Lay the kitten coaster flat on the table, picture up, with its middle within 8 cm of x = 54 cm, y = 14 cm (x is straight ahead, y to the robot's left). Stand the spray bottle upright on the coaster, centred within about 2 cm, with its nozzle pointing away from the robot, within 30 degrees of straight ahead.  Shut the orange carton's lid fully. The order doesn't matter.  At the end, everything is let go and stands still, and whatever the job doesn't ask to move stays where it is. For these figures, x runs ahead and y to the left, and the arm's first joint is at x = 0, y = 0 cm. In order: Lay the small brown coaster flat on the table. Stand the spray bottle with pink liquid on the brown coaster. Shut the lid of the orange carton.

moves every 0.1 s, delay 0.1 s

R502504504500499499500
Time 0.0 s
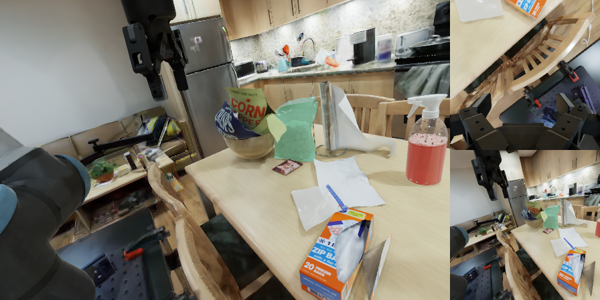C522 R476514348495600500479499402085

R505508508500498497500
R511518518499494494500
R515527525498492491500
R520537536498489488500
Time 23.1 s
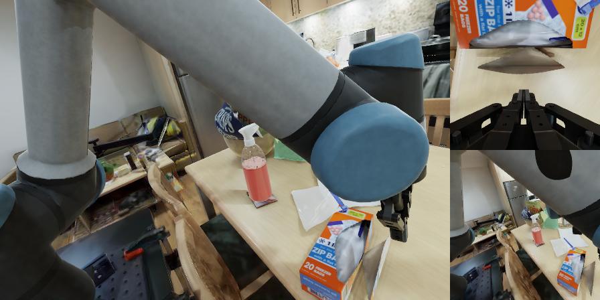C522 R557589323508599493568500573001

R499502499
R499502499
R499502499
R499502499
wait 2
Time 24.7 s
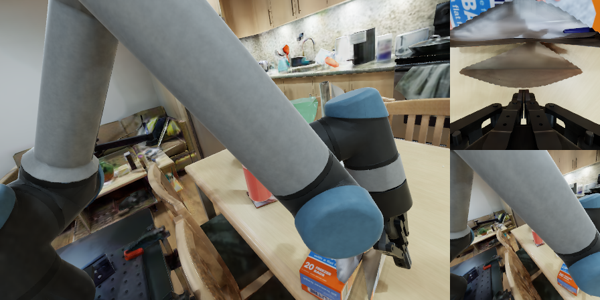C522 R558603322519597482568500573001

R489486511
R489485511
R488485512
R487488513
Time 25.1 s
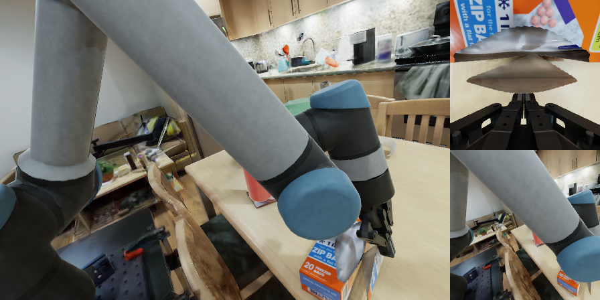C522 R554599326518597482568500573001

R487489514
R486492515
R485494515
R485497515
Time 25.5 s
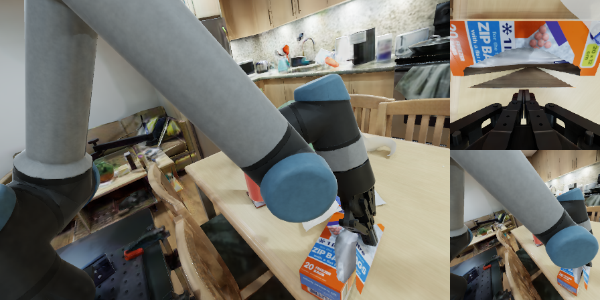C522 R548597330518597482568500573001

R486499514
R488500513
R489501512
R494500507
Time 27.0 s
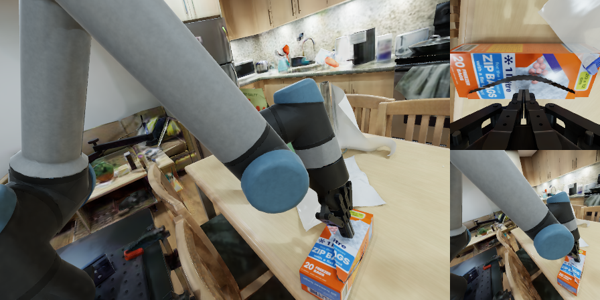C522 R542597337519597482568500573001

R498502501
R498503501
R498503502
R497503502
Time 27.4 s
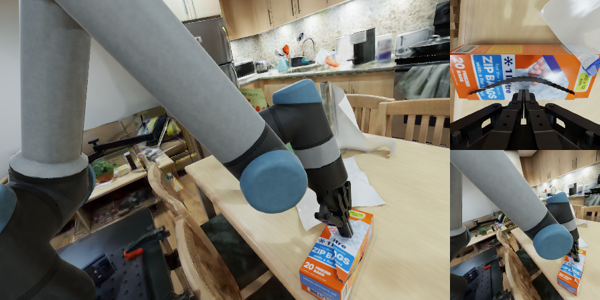C522 R542597337519597482568500573001

R497503501
R497504501
R497504501
R497504501
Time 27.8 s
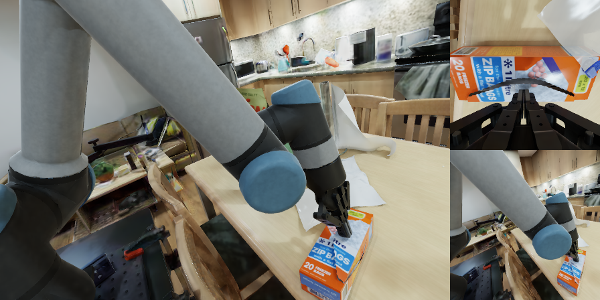C522 R541598337519597482568500573001

R500500500
hold
hold
R499502500
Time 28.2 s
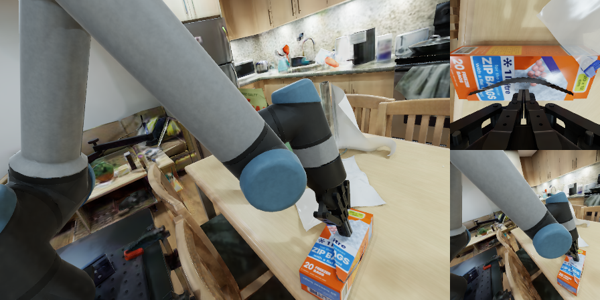C522 R542597338519597482568500573001

R499489500500500500516
R499477500500500500516
R499461500500500499540
R500456500500500500540
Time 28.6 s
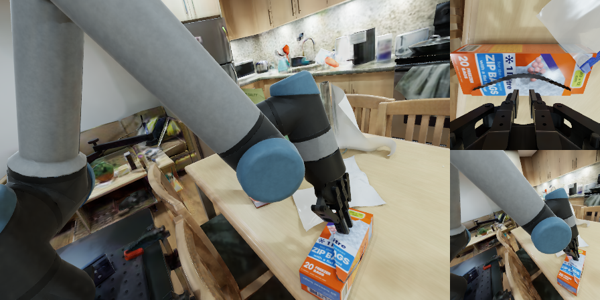C522 R541592338519597482568500573018

R501458500500500499540
R501465500500500500540
R501481500500500500540
R501491500500500500527
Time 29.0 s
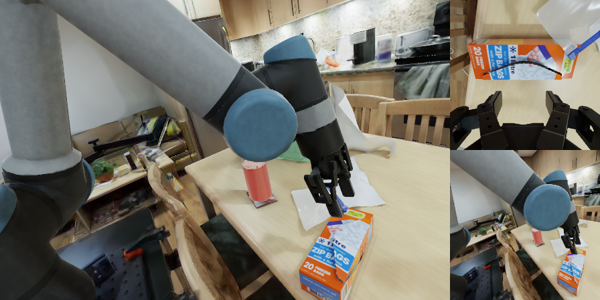C522 R541579338519596482568500573064

R501499500500500499515
hold
hold
hold
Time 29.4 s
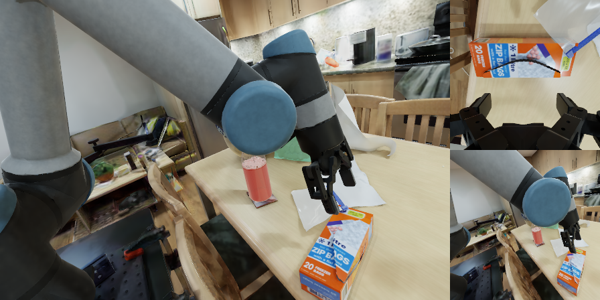C522 R541578338520596482568500573085

hold
hold
hold
hold
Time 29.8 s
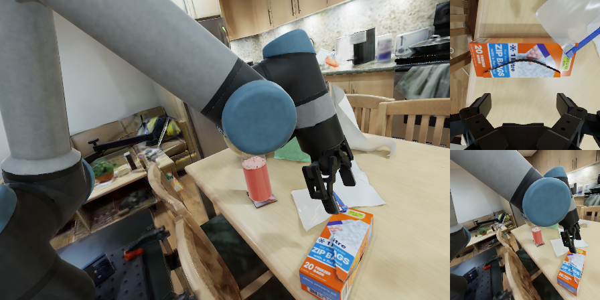C522 R541578338520596482568500573085

hold
hold
hold
hold
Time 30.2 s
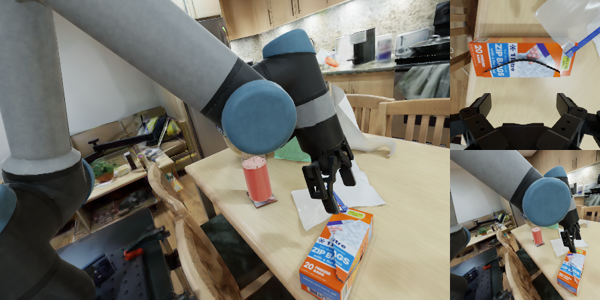C522 R541578338520596482568499573085

hold
hold
hold
hold
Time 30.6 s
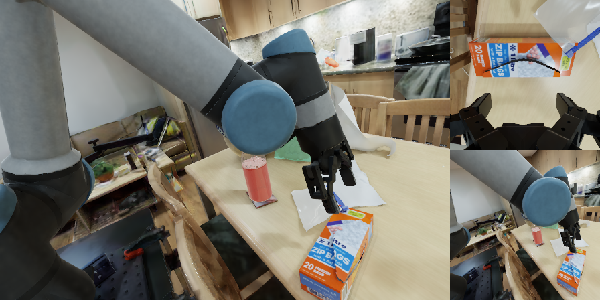C522 R541578338520596482568499573085

done
